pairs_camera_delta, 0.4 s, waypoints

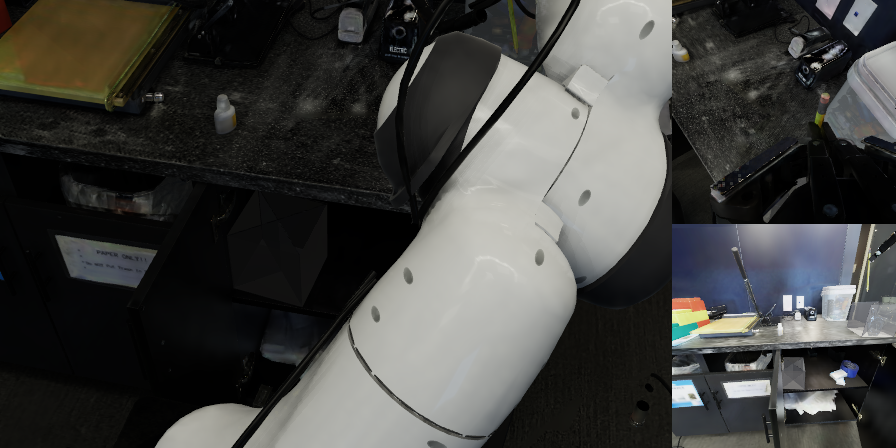R 236 -348 1047, -34 3 94, 76 -59 29, 6. Camera 1228, 0 -71 -71

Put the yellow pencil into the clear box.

position x=+60 y=-5 z=-11 rotation rx=+0.8 ry=-0.7 rz=+19.8 grip=-6
